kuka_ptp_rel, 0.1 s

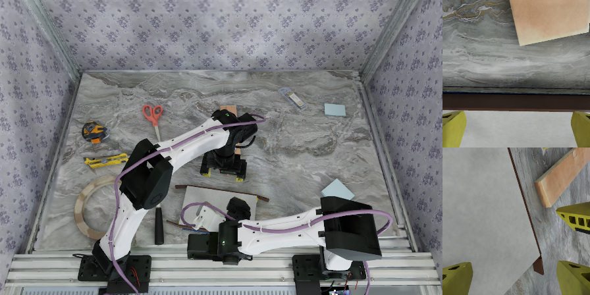R joints 87 97 60 -53 45 22, 132 -27 98, 71 -4 -70, 63 -41 66, 65. L joints -49 128 108 -77 5 -39, 261 -5 75, -14 3 -99, -15 -99 -1, 79. Camera -144 3 971, 49 0 -87, 0 -100 0

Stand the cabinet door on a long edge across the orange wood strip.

R: PTP_REL {A1 0.49, A2 1.63, A3 1.79, A4 -0.70, A5 -0.68, A6 -1.08}
R: GRIP(65.3)
L: PTP_REL {A1 0.02, A2 0.05, A3 0.09, A4 -0.03, A5 -0.02, A6 0.02}
L: GRIP(80.0)
